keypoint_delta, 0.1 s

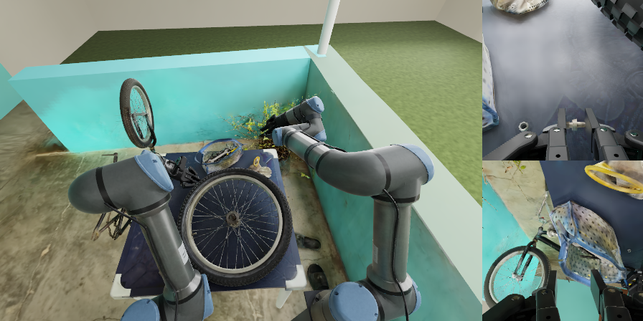R 99 739 858, -69 69 23, -11 21 -97, 34. L -229 929 681, 78 63 -3, -3 0 -100, 20. Camera 969, -1 74 67, 100 2 0

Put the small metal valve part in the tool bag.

R500500500500499504499501496 L530434493464538552455537513
